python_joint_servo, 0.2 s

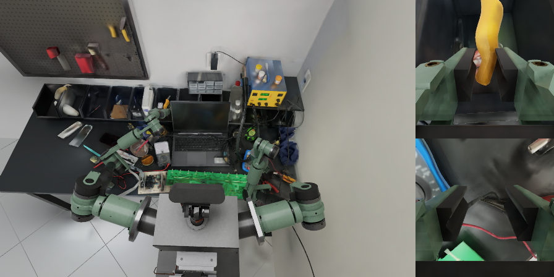R joints 130 -111 -74 -121 -56 142 5, 327 -341 69, 4 -25 -97, -66 -74 17, 36. L joints 39 79 -51 -89 -11 87 -54, 691 260 112, 69 -3 -72, -5 -100 -1, 18. Camera -185 -22 1294, 50 0 -87, 3 -100 2
right.servo_j([2.263, -1.939, -1.283, -2.112, -0.976, 2.473, 0.092])
right.gripper.move(0.036)
left.servo_j([0.679, 1.384, -0.886, -1.546, -0.198, 1.513, -0.937])
left.gripper.move(0.018)

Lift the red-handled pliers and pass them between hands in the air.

right.servo_j([2.272, -1.939, -1.237, -2.108, -0.995, 2.482, -0.125])
left.servo_j([0.684, 1.384, -0.885, -1.552, -0.196, 1.507, -0.936])
left.gripper.move(0.000)
